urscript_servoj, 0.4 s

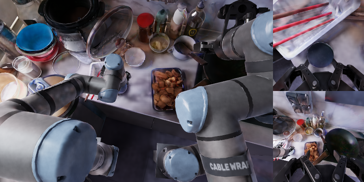R joints -71 -54 -112 -77 81 15, 380 -288 412, 47 -1 -88, 2 -100 2, 88. L joints -94 -95 -137 -38 90 -63, 363 69 8, -1 1 -100, 85 -53 -1, 86. Camera 42 -81 900, 33 7 -94, 9 -99 -4
servoj([-1.2420, -0.9471, -1.9569, -1.3463, 1.4057, 0.2593]) # right
rq_move(0) # right
servoj([-1.6486, -1.6597, -2.3978, -0.6616, 1.5753, -1.0917]) # left
rq_move(5) # left

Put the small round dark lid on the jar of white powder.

servoj([-1.6326, -1.3821, -2.2551, -1.0746, 1.5778, -1.0776]) # left
rq_move(121) # left
